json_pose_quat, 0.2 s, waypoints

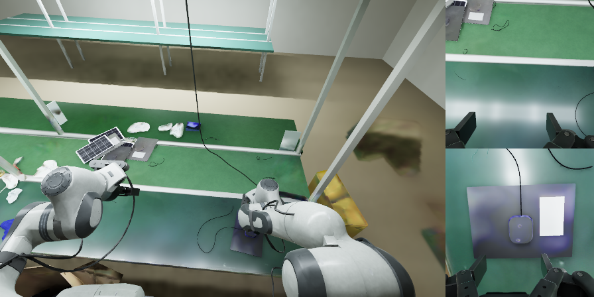R 398 -231 130, 0 -1 -100, 99 -15 0, 73. L 353 337 411, 48 0 -88, 3 -100 2, 88. Camera -53 -59 1114, 70 3 -71, 8 -100 4
{"right": {"position": [0.398, -0.231, 0.130], "rotation": [0.003, 0.757, 0.653, -0.003], "gripper": 0.073}, "left": {"position": [0.353, 0.337, 0.411], "rotation": [0.005, 0.968, 0.017, 0.249], "gripper": 0.088}}

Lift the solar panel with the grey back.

{"right": {"position": [0.405, -0.221, 0.102], "rotation": [0.001, 0.754, 0.656, 0.000]}}
